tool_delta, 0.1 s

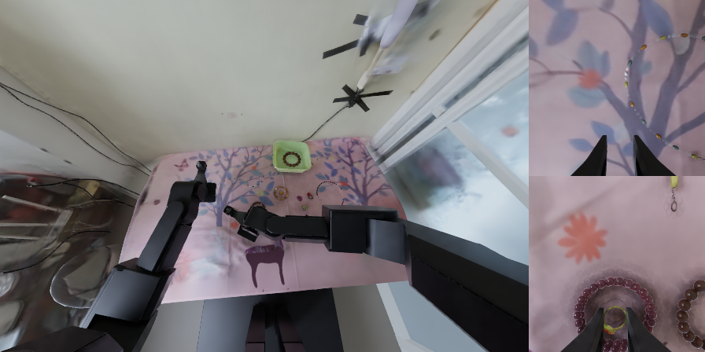R -56 598 118, -20 97 10, 42 0 91, 16. L -215 539 232, 0 93 37, 100 1 -1, 20. Base. Camera 612, 0 87 50, 100 0 0

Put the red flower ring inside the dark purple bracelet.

R500500500500500500511 L500500500500500500501 B500500500
